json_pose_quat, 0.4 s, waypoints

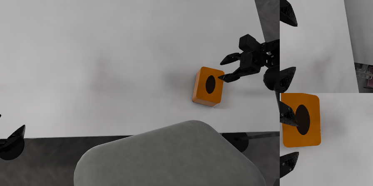R 476 -352 115, 14 45 -88, 95 -30 0, 64. L 261 444 240, 74 -32 -59, -39 -92 0, 92. Camera 145 15 885, 29 -1 -96, -3 -100 0
{"right": {"position": [0.476, -0.352, 0.115], "rotation": [0.146, -0.781, -0.575, -0.195], "gripper": 0.064}, "left": {"position": [0.261, 0.444, 0.240], "rotation": [0.090, 0.874, -0.179, 0.443], "gripper": 0.092}}

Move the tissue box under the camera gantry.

{"right": {"position": [0.486, -0.326, 0.063], "rotation": [0.146, -0.777, -0.581, -0.195], "gripper": 0.063}}
